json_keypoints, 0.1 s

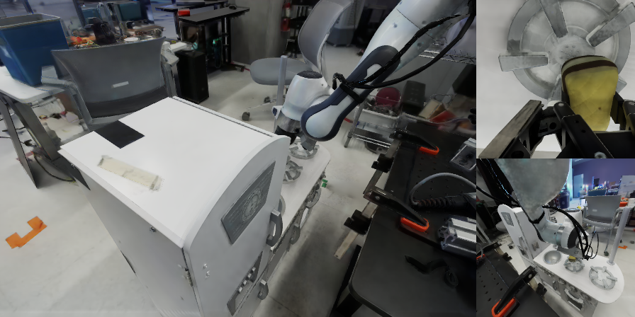R 671 -67 46, 16 9 -98, -21 98 5, 41. Camera 366 533 623, 48 -59 -65, -78 -63 1
{"arm": {"points": [651.9, -77.5, 163.7, 677.1, -96.9, 44.1, 664.1, -37.3, 47.2]}}

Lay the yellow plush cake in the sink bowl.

{"arm": {"points": [631.8, -62.1, 190.4, 652.8, -62.8, 71.8, 649.1, -41.9, 72.9]}}
